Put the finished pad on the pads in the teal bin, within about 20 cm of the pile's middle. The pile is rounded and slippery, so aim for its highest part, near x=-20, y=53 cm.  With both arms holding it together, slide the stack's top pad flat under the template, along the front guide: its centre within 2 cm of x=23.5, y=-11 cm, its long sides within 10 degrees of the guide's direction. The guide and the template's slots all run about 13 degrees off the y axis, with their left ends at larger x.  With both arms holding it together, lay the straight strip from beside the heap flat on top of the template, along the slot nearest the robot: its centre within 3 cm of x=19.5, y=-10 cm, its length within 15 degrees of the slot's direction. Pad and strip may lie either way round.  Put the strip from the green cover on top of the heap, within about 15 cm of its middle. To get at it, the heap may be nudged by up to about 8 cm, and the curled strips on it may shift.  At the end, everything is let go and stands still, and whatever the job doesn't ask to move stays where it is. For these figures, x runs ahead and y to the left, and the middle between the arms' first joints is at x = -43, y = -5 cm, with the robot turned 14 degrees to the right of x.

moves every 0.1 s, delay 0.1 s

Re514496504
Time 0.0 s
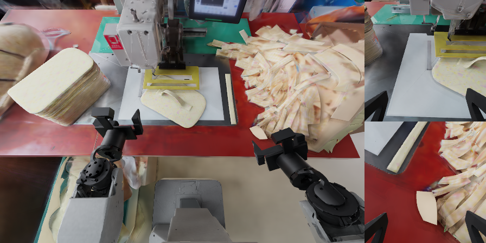C570 R573610275499563578589465530089e604584129 L451605299500534594600498500088e457596139

Re527492508
Re536489512
Re537488514
Re531490513
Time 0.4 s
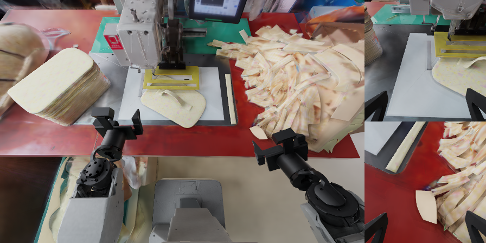C570 R573610275499563578589465529089e611581131 L451605299500534594600498500088e457596139

hold
hold
R498502499
hold
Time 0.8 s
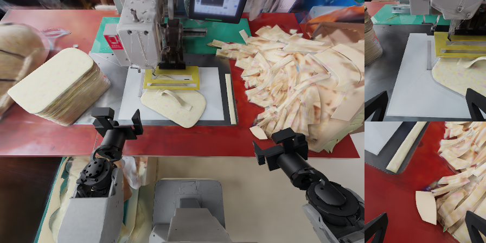C570 R573610275498563578589465530089e616580133 L451605299500534594600498500088e457596139

hold
hold
hold
R494501503500499501500 L495495501499502500500
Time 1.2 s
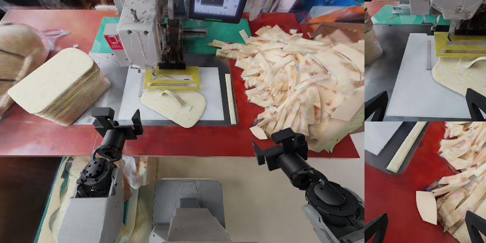C570 R573610275499563578589465530089e617580134 L451605299500534594600498500088e456597140

R488501507499499503500 L489489502499504500500
R479502514499498505485 L479481503498507501500
R475502519499498506485 L472473504498508501500
R475502519499498506493 L474474505498508501500
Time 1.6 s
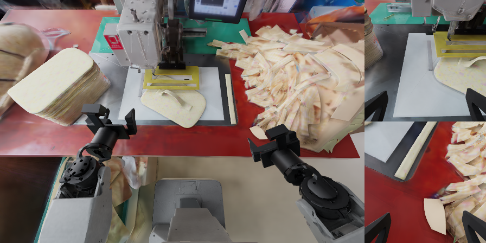C570 R565611279493563577590470533073e615584139 L444600299509538592600497492088e448597142

R475501520499498506489 L475476508498509501500
R472502521498498506488e491517529 L473479510497509501500
R471503521498498506493e491517530 L472480511497509501500
R473500522499497506488 L467485515498507502500e449494523
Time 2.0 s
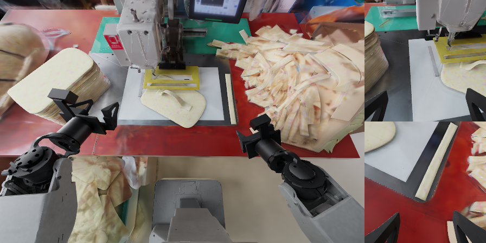C570 R554613286484565574591480537060e610591149 L434591303519541589598497480088e432597149

R474501523499498506488 L470493519497508501500e448492525
R471502521499498507493 L469495521497508501500
R469502520498497507488 L468495522497507501500
R471502520498497507488e488511528 L466495523498506501500
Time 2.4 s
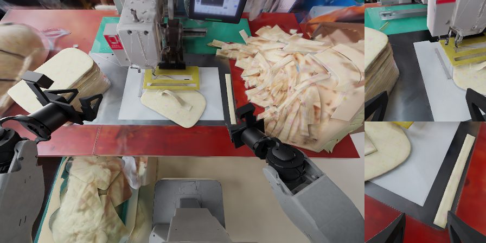C570 R543614294476564573591488541042e605596159 L423589310529544585595496470088e415594159

R472501522499498506494e489510530 L467497524497506501500
R483500516500499503500 L478498516499503501500e467486516
R483500515500499504488 L477496516499503501494e466484516
R477501516499498506488 L476496517498506501494
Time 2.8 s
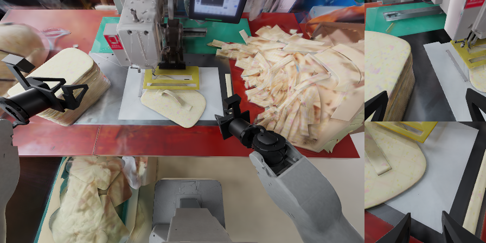C570 R536614301471564571590493543030e601599168 L414588317534546582593495464087e402589168

R469504518498497507493e487507526 L467500522497507501500
R479499515499498505500e496504522 L475496517499503502500
R482498517500499504488 L477495516499504501500
R482501520500499504488 L476496517499506500500
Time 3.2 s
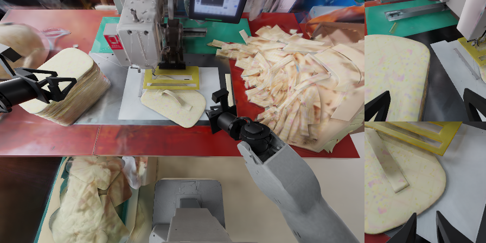C570 R526615306463563569589501546017e597602176 L404587324539548578590495458083e391583176

R473507520499497505493 L466502521497506500500
R478500513500498504500e497502521 L473497515e477481516
R482501516500498502500e500500524 L474494513500502502500e478481514
R482506520500497501500 L474498511500505501500
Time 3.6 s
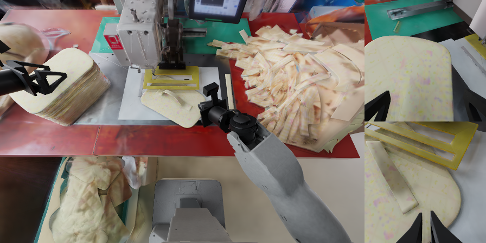C570 R516618311457562566587507549009e594603184 L395587330544550575588494452083e384577183

R480510525500497501500 L464508512497505501500
R485503516 L471503509
R484503512500498501500e500498519 L477497508500501501500
R486505513501498501500e502497521 L482498506501503500500
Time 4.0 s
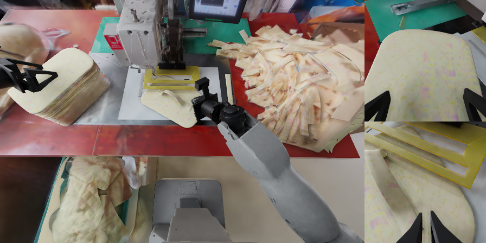C570 R510620318455561565585508552009e593603193 L385590333547552571585493448083e378571188

R488508514 L478504506
R494503515501499500500 L479504505499501501500
R492503510 L485501504
R491502507 L489499503
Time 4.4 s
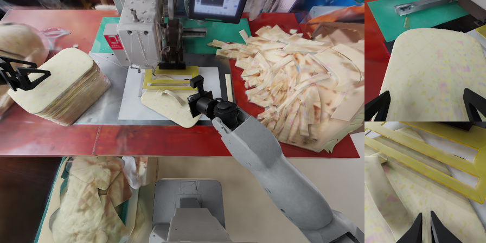C570 R507623323453561564584508554009e593602198 L378592334549553569584492446083e376569191

R492502505e505496513 L490499503500501500500
R494502505500499500500e508495514 L491501502
R497501506 L491501502
R502501510 L492500502500501500500
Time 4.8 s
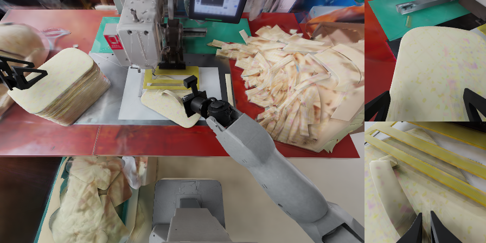C570 R503624324452561562583509555009e593601202 L375592335550553569584491446083e375567193

R497502507501499500500 L492500502
R497501504e505497509 L494500502
R498499502e506497507 L496499501
R501499501 L499499501
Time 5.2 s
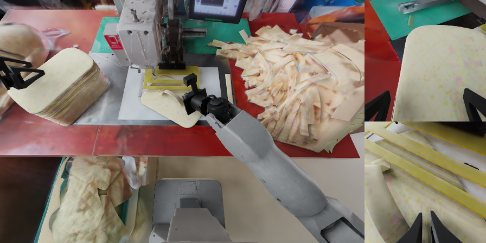C570 R502625325451561562582509556009e594601205 L373592336551553568583491445083e375566194

R504499502
R502499501
hold
hold
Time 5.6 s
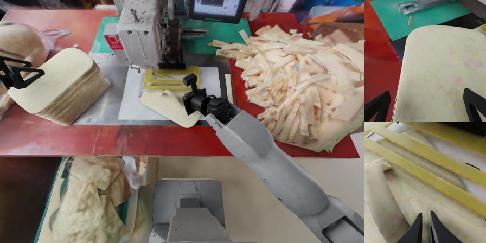C570 R503625325451561563582508556009e595600205 L373592336551553568583491445083e375566194

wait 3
R500502500 L500501500
R500504500 L500502501
R500507500 L499503502
R499510499 L499505502
R499509496e508497504 L499505502
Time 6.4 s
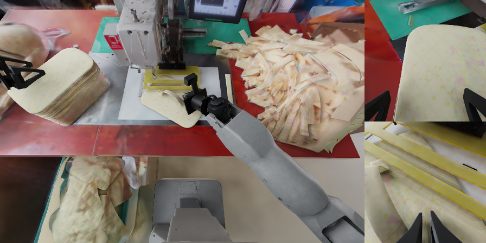C570 R503626326452560563583508555009e596600205 L372593337551553568583492445083e375566195

R498508492499498500500e512495504 L500505501
R498507483499493499500 L500504500
R500506476499491498500 L501504500
R498506466499488498500 L501504500
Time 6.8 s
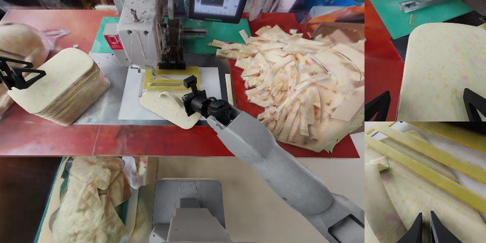C570 R502626322447559561579508561009e601598206 L371594337550553568583492445083e375566195

R497507461499486499500 L501504500
R498507460499486499500 L501503500
R499507462499487498500 L502502500
R495506463499488498500 L503502499
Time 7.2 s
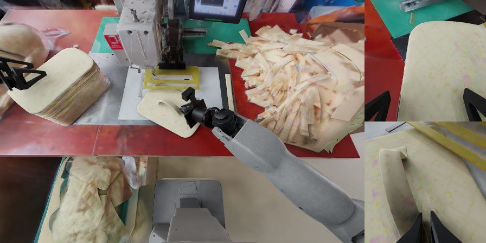C570 R499626308437559550566508574009e610595204 L371595337550553568583492445083e375566195

R491506463499488499500 L504502498
R487506463499489499500 L505501497
R486506464499490499500 L506501497
R485506466499490499500e508495503 L506501497
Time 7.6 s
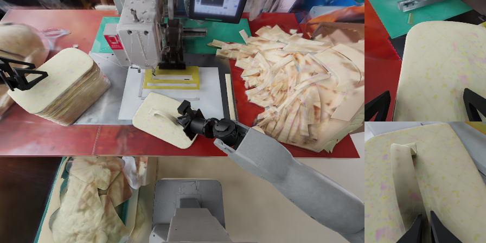C570 R494627295430559541555507583009e615592203 L373595336551553568583492444083e375567194

R486506469499491499500e507495504 L505500497
R492507476499493498500 L504500497
R495506483499495498500 L503500497
R494506483499495498500 L503501498
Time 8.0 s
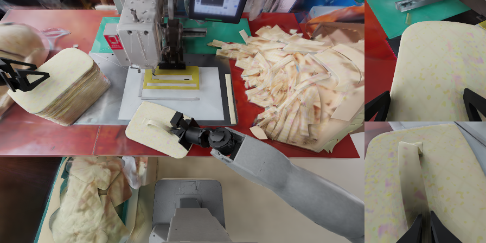C570 R489627286427559534547507588009e617591204 L374595335551553568583492444083e375567193

R494506483499495499500 L503501498
R496506485499496499500 L503501498
R497506488499497499500 L502501499
R498506490499497498500 L501501499
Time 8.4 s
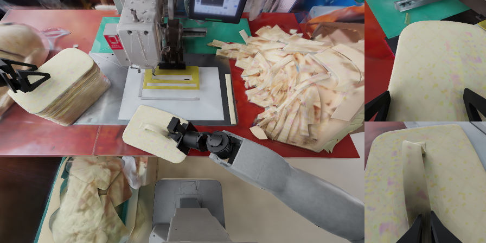C570 R487627282425559531542507590009e617591204 L375595335551553568583492444083e375567193

R498506490498497498500 L502500499
R498506489498497498500 L502500499
R498507489499497499500 L502501499
R498506490
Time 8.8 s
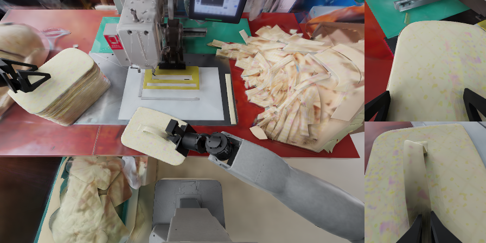C570 R485627280425559529540507591009e617591204 L376595335551553568583492444083e376568192

R500506493
R501506495
R501506495
R501506495
R501505496
R501505496
R501505496
R501504497
R501504497
R501504498
R501503498
R501503498
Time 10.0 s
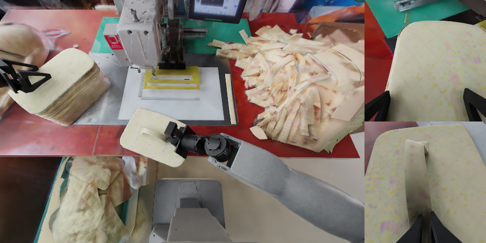C570 R485628278424559528539507592009e617591204 L376596335551553568583492444083e376568192

R501503498
R501503499
R501503498
R501503499
R501503499
R501503499
R501503499
R501503499
R501503499
R501503499
R501503499
R501503499 L500500499
R501503499 L502501498
R501503499 L503501498
R501503499 L505501497
R501503499 L505500497
R501503499 L505501497
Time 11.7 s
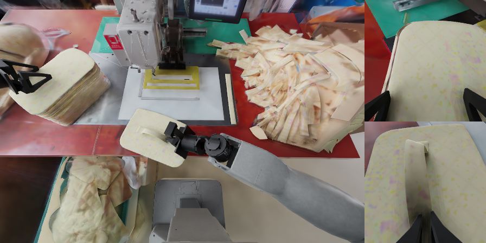C570 R485628278424559528539507592009e617591204 L377596334551553568583492445083e376568191

R501503499 L503501498
R501503499 L502501498
R501503499
R501503499
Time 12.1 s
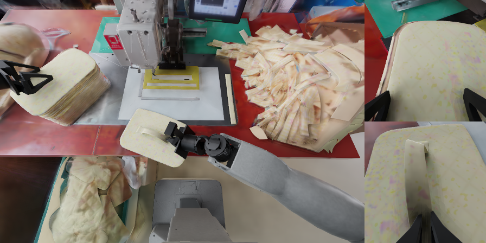C570 R485628278424559528539507592009e617591204 L378596333551553568583492444083e376569190

R501503499
R501503499
R501503499
R501503499
R501503499
R501503499
R501503499
R501503499
R501503499
R501503499
R502503496 L502500499
R502503494 L503500498
R503502491 L507500496
R503501489 L510500494
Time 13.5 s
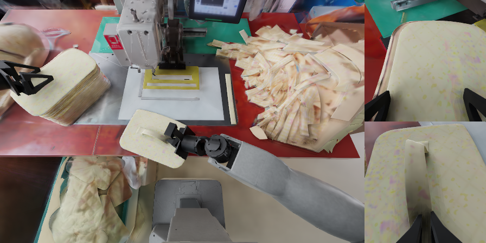C570 R485627277424559527539507592009e618591204 L379596332550553568583492445083e376569189

R502497492 L512500493
R502492496 L512501493
R501486501 L508496494
R500480503 L505491494
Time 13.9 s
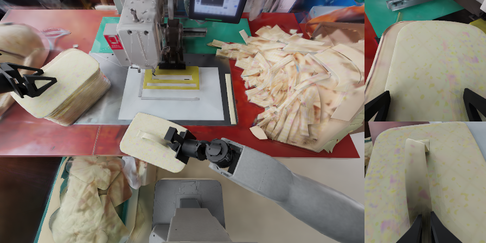C570 R486627272426563525538508592009e619590202 L383595329551553568583492445083e377570185

R499477507 L502485491500499499500
R499476509502502503500 L502479487500498499500
R507478516502506502500 L506484477500493496493
R514479520502509502500e508495500 L511493468500490494493
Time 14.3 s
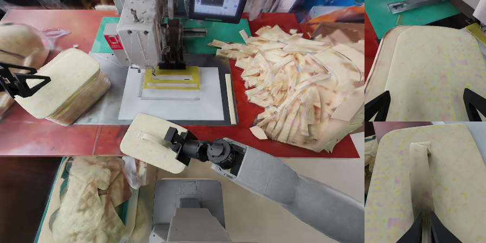C570 R488624273427563526540509591009e621590202 L382587325548552571586491449080e379571180

R511483516502507502500e508495502 L513504472500493494500
R517483519502509501500 L516511471498493493500
R523480526502513501500 L512506469499490493500
R522478526503513502500 L512496470501490493500
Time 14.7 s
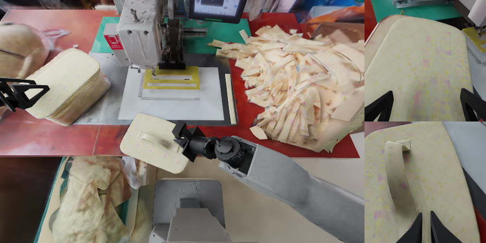C570 R496620280432564536552508585009e623588200 L386588313542549576591482461076e387577167

R523483521501512501500 L514501468500490493493
R525483521501514501500e508496493 L514504466500489492493e532512462
R525481523502514501500e508495496 L513504467500489492500e531508462
R526480525502513501500 L513502467500490493500
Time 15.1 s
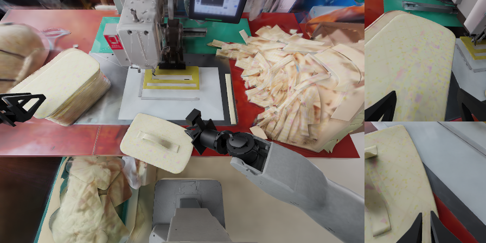C570 R506618285440567545566509575009e625588195 L391589301535545582593472475069e400584154

R528477529502515501500 L510502466500489494500
R525481524502514501500 L512498469501489493500
R522483522501513502500e504497500 L513501468500489492493e534500465
R523483524501513502500e506495505 L512502467500489492493e532495463
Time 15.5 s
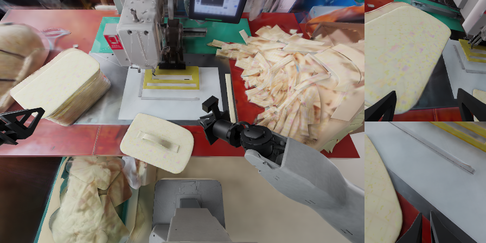C570 R518614293451568554579508561009e626587193 L394589289526543587593464491066e415587141

R527480529503513501500 L510501467500490494500
R529478535504515501500 L512501471501491493500
R526482532503514502500 L518503474501492491500e538496473
R523486528501514502500e503496511 L519504474501493491500e535492472
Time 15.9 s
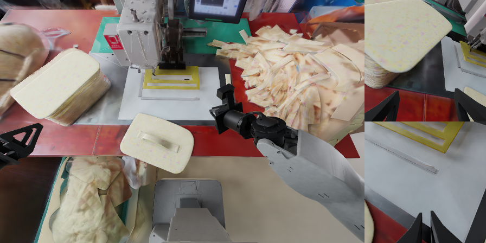C570 R530610304462568563588506547009e628586194 L398589277518541590589455502062e427585129

R514489519501509502500e509491515 L512504482500496495500
R518484525503509501500 L515506486501498493494
R527480534505513501500 L523507487502498490494
R528482535503515501500e499499512 L528510483503498488500
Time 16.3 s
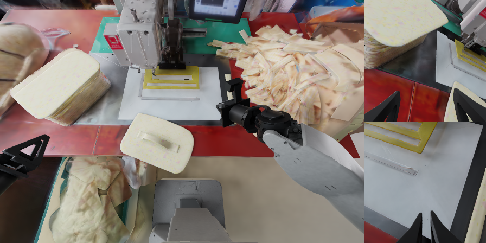C570 R539610310472570565594506535009e629585197 L404591271518539590584447506056e437583122

R513486522502509502500e503495513 L520509487502499491500e521492485
R515484524503509502500 L517509488501498492500e517491486
R525482531504513501500 L522509488502499491500
R529483534503515501500 L529510484503499488500
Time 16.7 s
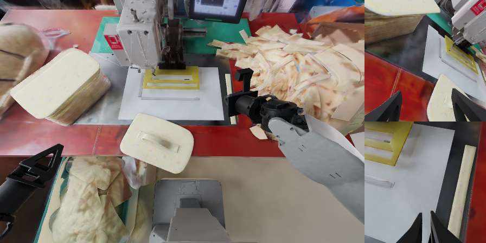C570 R547609317481571568597505522009e628585200 L413596265522534591577436506056e447580116

R514485524503510503500e497500511 L522508489502500491500
R512485522503509503500e498499512 L517509488501499492494
R519484527503510501500 L522508487502499491494
R527483533503513500500 L529511484502499487500
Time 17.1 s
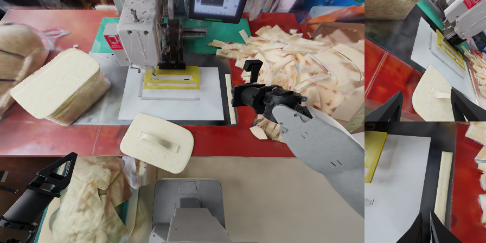C570 R556608325491572569600504508009e626585203 L425600259527528592565424504050e457576111

R515483524503509502500 L521510488501499491500
R507486520503507503500 L517509489501498492500e511487489
R509488521502508503500 L521511486502499491500e511485486
R514488526502509502500 L531513484502500487500
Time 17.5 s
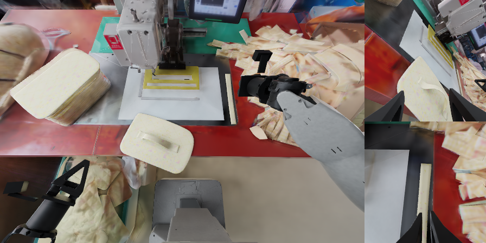C570 R560608330496572569600504501009e625586206 L433602255530522593555417502050e463573107

R510485521503507502500e497498513 L517512487500499492500
R508485520503506502500 L516511490501498493493
R510487522503507502500 L524511490502499490493e507488491
R514488525502509501500 L530514488502499488500e506486489
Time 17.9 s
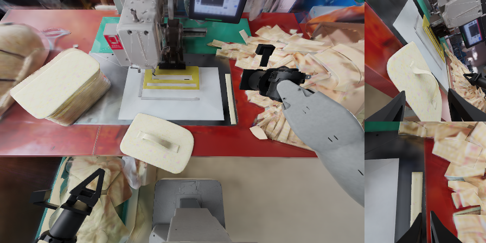C570 R564607336501572569600504494009e622586210 L442607250532517593544410501043e469568104

R512487526502509502500 L531519489500500488500
R510486526502508503500 L528522492500500489500
R511486526503508503500 L528520496501499489500
R513486525503508502500 L531520499501499489500e492500499
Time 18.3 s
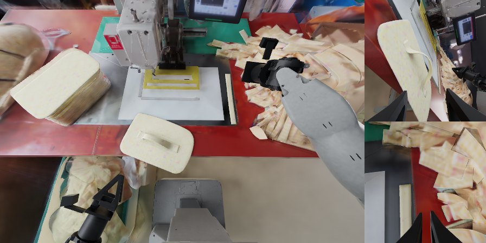C570 R569607344507573568599504486009e618587215 L455615245535512593528404502043e471565101

R512487525502508502500 L529520501501499489500e485502499
R512487525502508502500 L528522500501501490500
R504489517502506502500 L513516500500501495500
R499493512502505502500e473511504 L514512502501500495500e483505501
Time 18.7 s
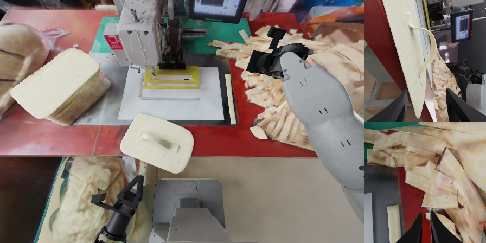C570 R574605352512573567597504478009e611590218 L466624244536508593515401503043e469565102

R503492513502505502500 L517508503502500494500e479504500
R506492513502506503500 L518511502501501494500
R507491512502505502500e483504507 L510513501500500497500
R508489512502505502500 L508508502500499497500e484504502
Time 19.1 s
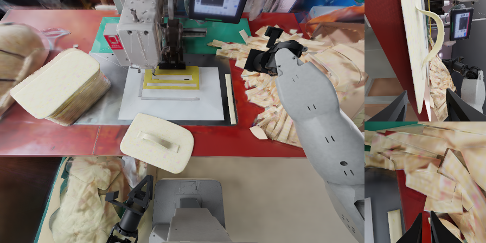C570 R576606354515574566596505473009e604593220 L472627244537504593507400501043e465567102

R502491509502504502500 L508505502501500497500e479503501
R502490509502503502500 L508505501
R504488509503503501500 L501506501500500500500
R505488509503504501500 L503504502500500499500e486503502
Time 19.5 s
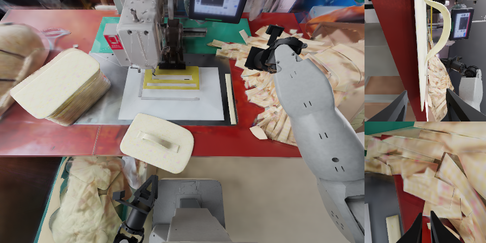C570 R575607356515575565596505473009e600594221 L476629245537502593503400501043e461568103

R506488509503504501500 L505504502501500498500e483504502
R505489509503504502500 L507504501
R502489507502503502500 L501504502
R502489506503503501500 L499501502
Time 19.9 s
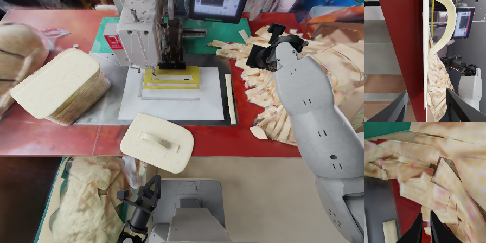C570 R577607357516575565596505471009e599594222 L478630244537501593501400501043e458568103

R501489506503502501500 L499500502e491501501
R501490504503502502500 L499500501e491501501
R503490504503503502500 L499500501
R503490504503503501500 L498500501
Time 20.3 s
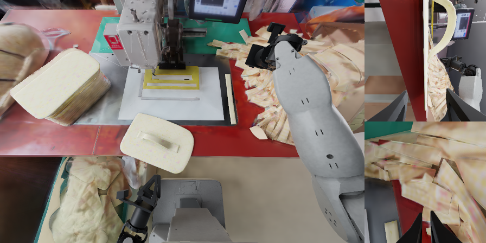C570 R577606358516574565595505471009e597594222 L478630245537501593501400501043e457569104

R503492503
R500494502
R501496502
R501498501
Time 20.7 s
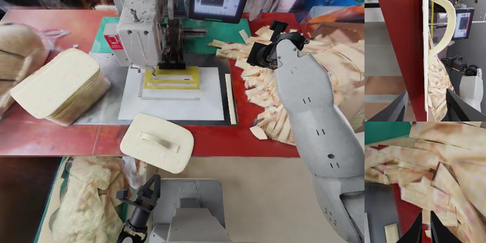C570 R578604358517573566595506469009e597594222 L478630245537501593501400500043e456569104

hold
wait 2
R505500501 L499500505
R509501502 L499500509
R519502503 L499500519500500499490
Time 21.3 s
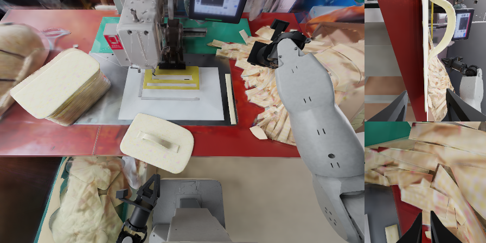C570 R578604359516573566595507469009e599594222 L477630246536501593501400500043e456570105

R528503504 L499499526500500499490
R532503502 L500499528500500499485e492518517
R529502498 L501497527501500499491e491517517
R520503493e525493493 L502499519501501500483
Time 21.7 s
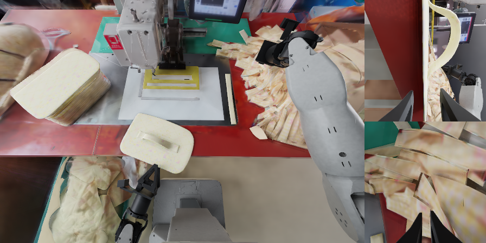C570 R589603360517572567595507468009e605592221 L477630257536500593500400500021e455576110

R514503488e525493490 L503500513500501501489
R514504486 L504500506500500500481
R515503486 L503500502500500500487
R512503486 L501500499
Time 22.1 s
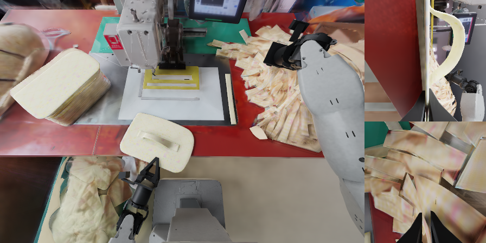C570 R593603356517572567595507469009e612590218 L477630260536500593501400500003e453578113

R512504485e520494487 L500499496e493498498
R515505485e524492487 L494496487e490490490
R520503485 L489495477
R520504486 L485493469
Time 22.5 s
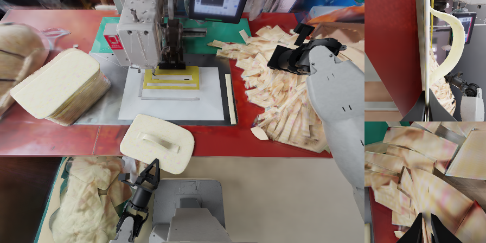C570 R595603351515572568595508470009e617589214 L476629256536500593500400500003e451575110

R515505486 L482492466
R511505489e519491492 L486493473
R512505489e522488492 L484495474
R516503489 L480496473
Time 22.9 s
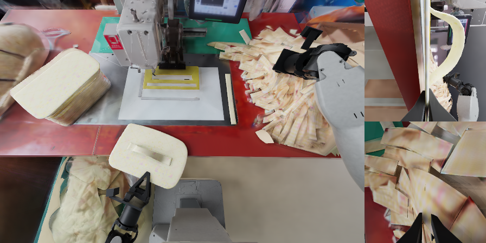C570 R598603348515572568595509470009e622587210 L469627245536501593500400501003e450568103

R514504490 L480494477
R512505489 L477498479
R511505489e517490492 L478499477e577498503
R512505489e520488491 L465499474e561498505
